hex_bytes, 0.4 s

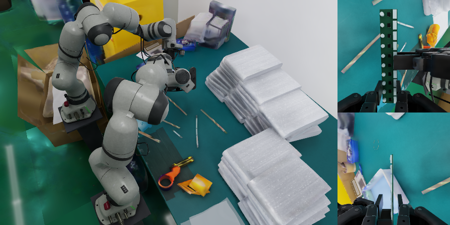R 50 986 977, -3 74 67, 1 67 -74, 29. L 1 995 997, 1 67 -74, 2 -74 -67, 27. Camera 1190, 0 81 59, 100 0 0

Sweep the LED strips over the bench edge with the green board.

7FA805855800800800AB98008017FB805802802FFF
